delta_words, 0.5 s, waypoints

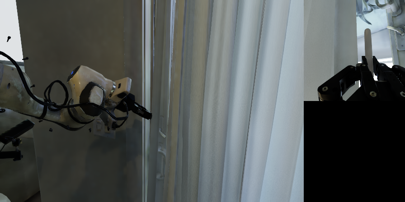R 3 364 972, 74 57 34, -42 0 91, 16. Camera 891, 0 29 96, 100 0 0

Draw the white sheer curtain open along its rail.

R right 71 down 1 near 26 tipaway 0 close 16
